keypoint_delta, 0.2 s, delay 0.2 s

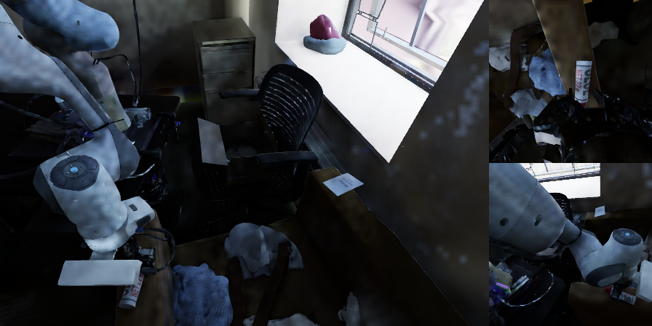R -270 632 291, 0 100 0, -100 0 0, 55. Camera 868, 0 68 73, 100 0 0

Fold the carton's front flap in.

R505463514496500501505500501
